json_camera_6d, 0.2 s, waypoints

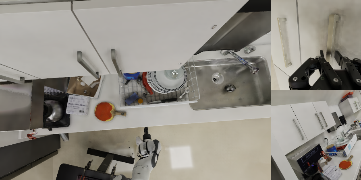R 98 339 1409, -6 -70 71, -4 -71 -70, 36. Camera 1167, 1 -16 -99
{"arm": {"position": [0.098, 0.339, 1.409], "rotation": [-0.997, 0.074, -0.012, -0.044, -0.710, -0.703], "gripper": 0.036}}

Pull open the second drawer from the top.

{"arm": {"position": [0.100, 0.337, 1.410], "rotation": [-0.997, 0.071, -0.019, -0.037, -0.712, -0.701], "gripper": 0.000}}
